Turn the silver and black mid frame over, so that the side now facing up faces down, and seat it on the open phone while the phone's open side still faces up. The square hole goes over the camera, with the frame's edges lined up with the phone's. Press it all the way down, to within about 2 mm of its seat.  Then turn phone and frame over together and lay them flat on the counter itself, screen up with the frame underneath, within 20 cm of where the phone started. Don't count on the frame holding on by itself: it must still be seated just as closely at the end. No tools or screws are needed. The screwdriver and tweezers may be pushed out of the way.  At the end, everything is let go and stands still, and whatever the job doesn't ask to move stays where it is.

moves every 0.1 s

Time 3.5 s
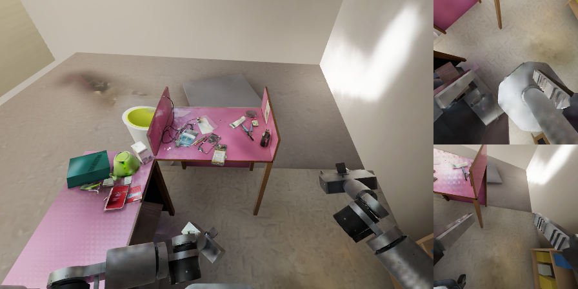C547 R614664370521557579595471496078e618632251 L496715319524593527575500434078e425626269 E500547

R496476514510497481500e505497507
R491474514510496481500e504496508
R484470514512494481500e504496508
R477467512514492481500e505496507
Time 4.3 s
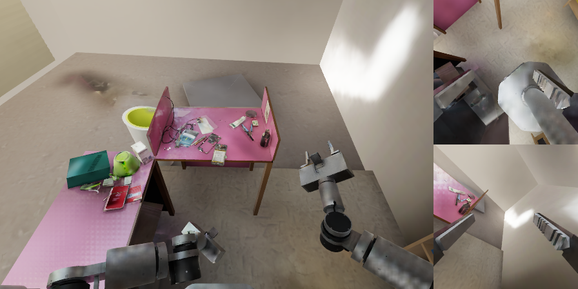C547 R590639378516506599566425494078e621629258 L496715319524593527575500434078e425626269 E500547

R438479489516482482500e504496508
R434487482515480483500e503496507
R432495475514478483500e503496506
R432503468513477483500e504496506
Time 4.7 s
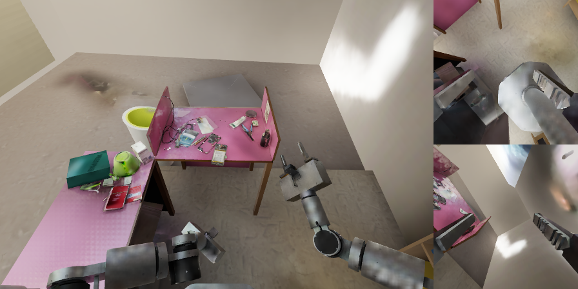C547 R561635369483484597548412494078e623628261 L496715319524593527575500434078e425626269 E500547

R435512461511476485500e503496506
R437519455509475485500e503497505
R444526451508475485500e503497505
R452532448506476486500e502497505
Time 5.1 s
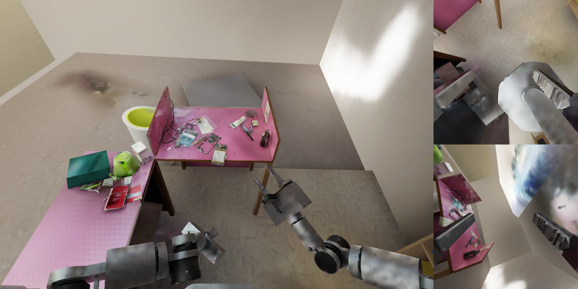C547 R535644349445480581530405497078e624626263 L496715319524593527575500434078e425626269 E500547

R460536446505477487500e502497504
R469538447503478488500e501498504
R475539448502480488500e502498503
R483537453502482489500e501498503
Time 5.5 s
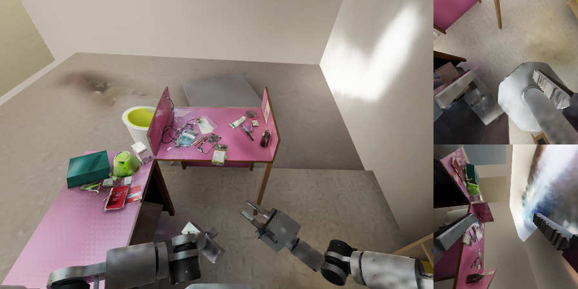C547 R522660327420489559513401499078e625625264 L496715319524593527575500434078e425626269 E500547

R489533457501484491500e501498502
R494529463500487492500e501499502
R497524471500490493500e501499502
R499517480500492495500e500499501
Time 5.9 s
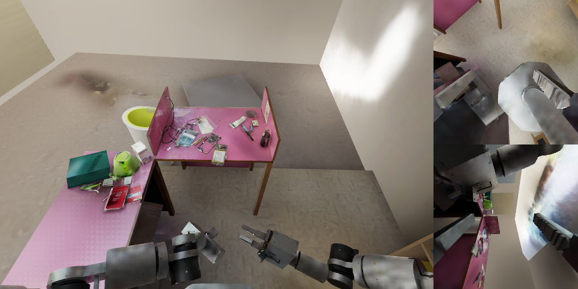C547 R520672313410498544502400500078e625625265 L496715319524593527575500434078e425626269 E500547

R500510488500495498500e500500500
R500504495e499500500
R499501498
hold
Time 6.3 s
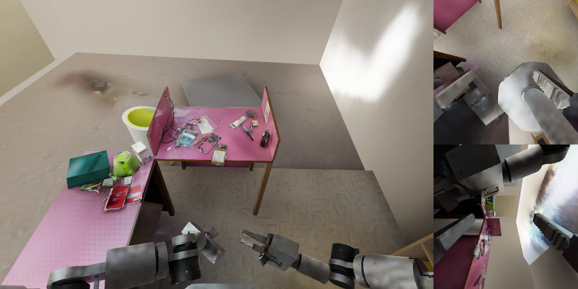C547 R521674311409500542500400500078e625625266 L496715319524593527575500434078e425626269 E500547

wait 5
B505500500
B510499501
B515499502
B518499502
B520499502
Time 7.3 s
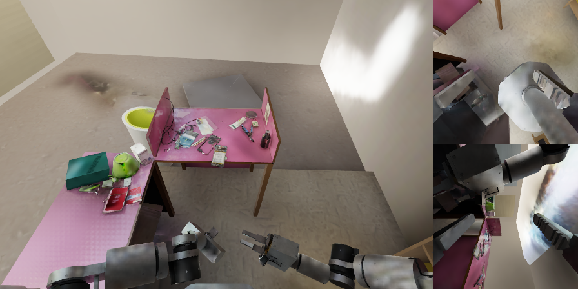C547 R518673311409500542500400500078e623623264 L494713319524593527575500434078e422624269 E500547

B520499502
B520498502
B520498502
B520498503
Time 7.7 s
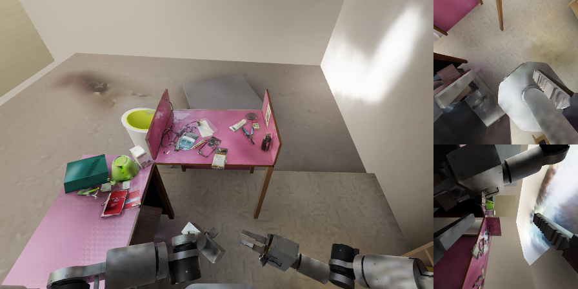C546 R516672311409500542500400500078e620623265 L491712320524593527575500434078e419623270 E500547

B520498503
B520498503
B520498503
B520498503
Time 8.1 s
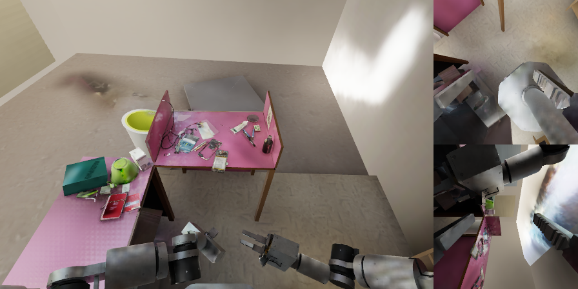C546 R520674312409500541500400500078e625624267 L496714320523593527576500435078e425625269 E500547

B520498502
B520498502
B520498502
B520497503
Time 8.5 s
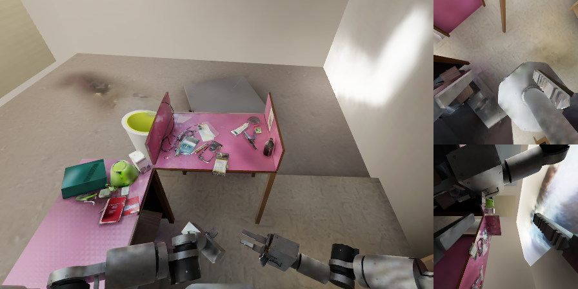C547 R521675313409500541500400500078e626626267 L496715321524593527575500434078e425626270 E500547

B520497503
B520497503
B520498503
B520498502
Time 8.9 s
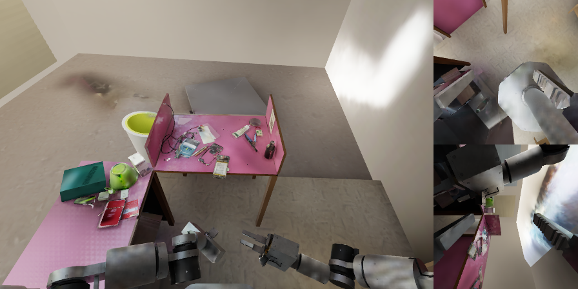C546 R518674311410500543500400500078e622625263 L493715320524593527574500433078e421625271 E500547

B520498502
B520498503
B520498503
B520498503
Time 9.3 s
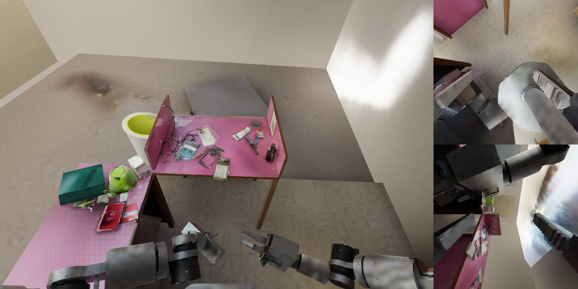C547 R520674311409500541500400500078e625625266 L496715319524593527576500435078e425626269 E500547

B519498503
B519498502
B519498502
B520498503
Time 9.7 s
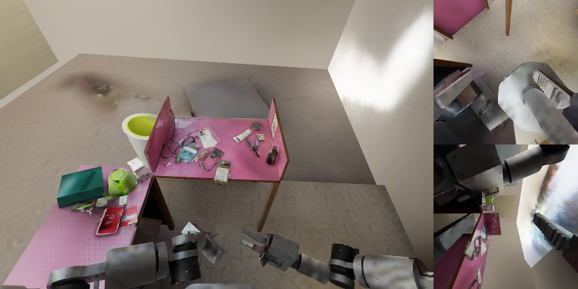C546 R519673313408500540500400500078e624623268 L494713321523593528576500435078e424624270 E500547

B520498503
B520497503
B520497503
B520497502
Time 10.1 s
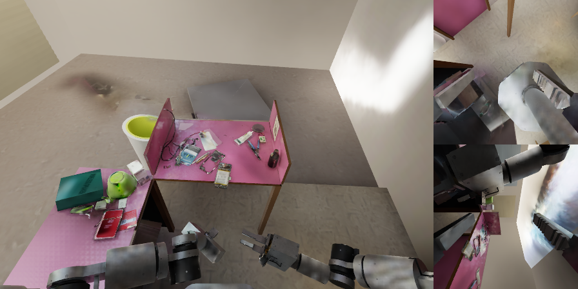C547 R520674310409500542500400500078e625625264 L496715318524593527575500434078e424626268 E500547

B520498502
B520498502
B520498503
B520498503
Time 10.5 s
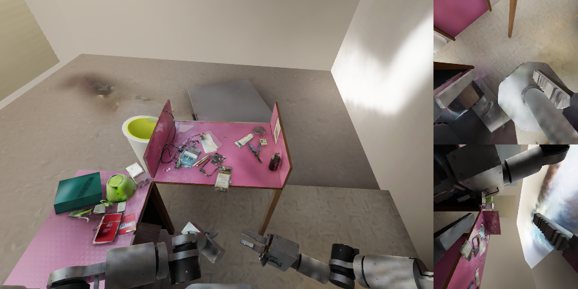C547 R517676312409500541500400500078e622626266 L492716320524593527575500434078e421627270 E500547

B520498503
B520498503
B520498503
B520498503
